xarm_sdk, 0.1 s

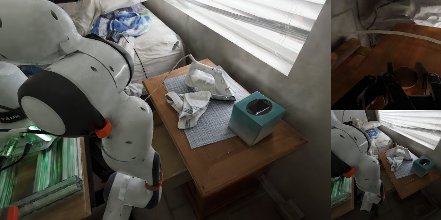R 214 -47 -185, 36 84 -42, 7 42 90, 38. Camera 281 -499 561, 18 65 -73, 91 -40 -13
arm.set_servo_cartesian([213.8, -46.9, -185.2, 114.7, 5.0, 159.3])
arm.set_gripper_position(366)

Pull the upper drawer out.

arm.set_servo_cartesian([217.5, -45.5, -182.5, 114.2, 5.0, 158.7])
arm.set_gripper_position(597)
